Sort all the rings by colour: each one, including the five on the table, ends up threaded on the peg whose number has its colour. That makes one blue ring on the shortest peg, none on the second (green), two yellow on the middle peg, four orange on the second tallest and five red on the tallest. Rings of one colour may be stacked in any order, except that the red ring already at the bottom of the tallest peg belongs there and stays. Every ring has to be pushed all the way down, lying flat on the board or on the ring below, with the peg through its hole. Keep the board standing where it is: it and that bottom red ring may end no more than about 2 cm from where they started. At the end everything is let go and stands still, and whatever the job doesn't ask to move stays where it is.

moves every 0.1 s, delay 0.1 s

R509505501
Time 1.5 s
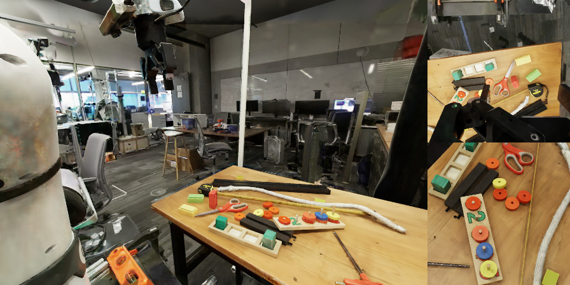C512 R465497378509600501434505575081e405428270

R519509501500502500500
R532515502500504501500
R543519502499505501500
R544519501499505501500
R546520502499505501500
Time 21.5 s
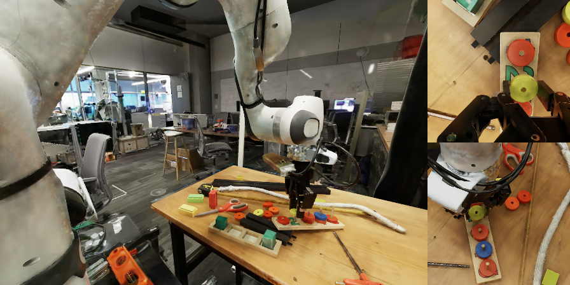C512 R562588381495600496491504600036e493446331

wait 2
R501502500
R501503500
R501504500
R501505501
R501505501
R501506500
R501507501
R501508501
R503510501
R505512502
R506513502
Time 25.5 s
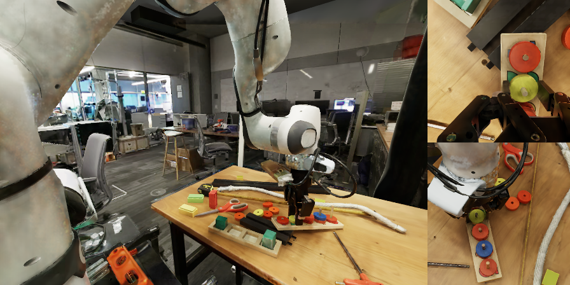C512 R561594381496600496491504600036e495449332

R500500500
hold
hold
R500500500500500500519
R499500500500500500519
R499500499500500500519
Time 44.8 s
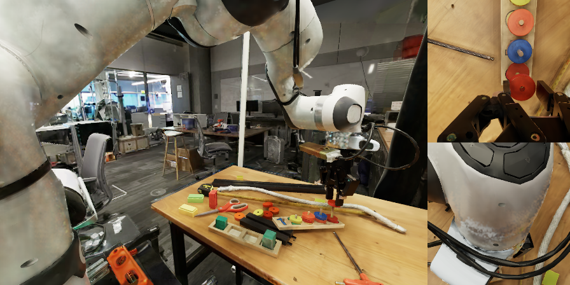C512 R593581384495600494491505599035e504463333

hold
R501501501
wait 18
R499501500
R499502500
R498503500
R498503500
R499503499
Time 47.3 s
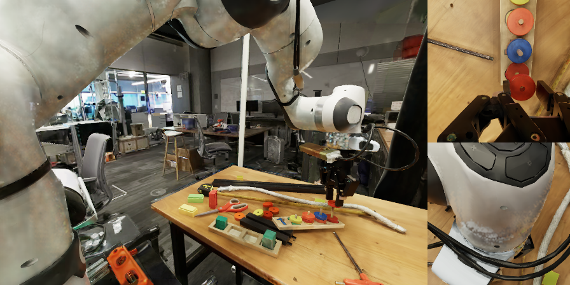C512 R593582385494600494491505599035e504463333

R498504499
R499505499
R499506499
R500509499
R501512500
R500500500
R500500500
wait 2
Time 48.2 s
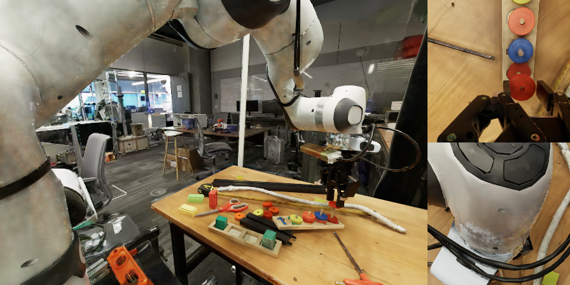C512 R593582384495600494491506599035e504463333

R499495501
R500491501
R499494502
R497497501
R496499500
R497499500
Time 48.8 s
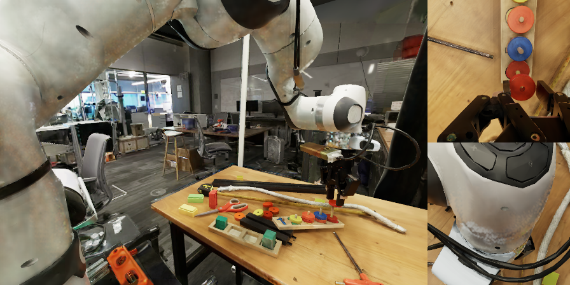C512 R594582385495600494491505599035e504463333

R497499499
R497499498
R497499498
R497499498
R497499498
R497499498
R497499498
R498499499
R498498499
R499498499
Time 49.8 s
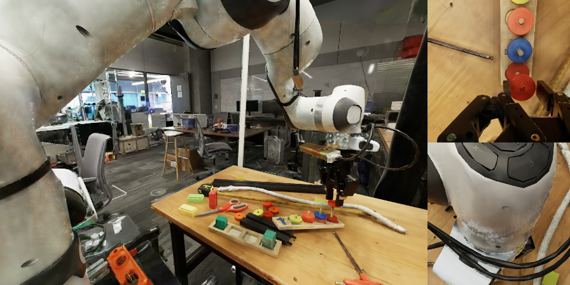C512 R593582385495600494491505599035e504463334

R499498499
R499498499
R500498500
hold
hold
hold
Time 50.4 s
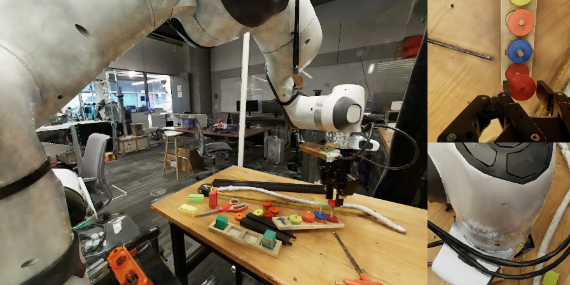C512 R593581385495600494491505599035e503463333

hold
hold
hold
R500501501
hold
hold
hold
hold
R501501501
R501502502
R501502502
R502502502
R502502502
R502502502
R502502502
R502502502
R502502502
R502502502
R502502502
R502502502
R502501502
R502501502
R502501502
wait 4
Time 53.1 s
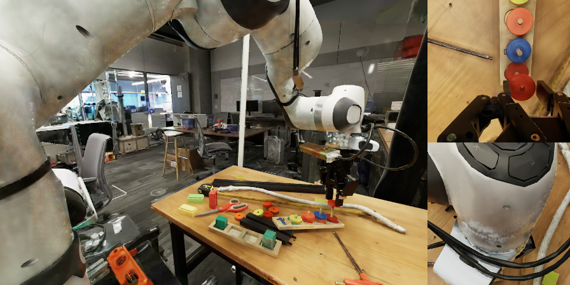C512 R593582385495600494491505599035e504463334

hold
hold
R499499499
R499499499
R499499499
R499499499
R499499499
R499499499
R499499499
R499499499
R499499499
R499499499
R499499499
R499499499
R499499499
R499499499
R499499499
R499499499
R499499499
R499499499
R499499499
R499499499
R499499499
R499499499
R499499499
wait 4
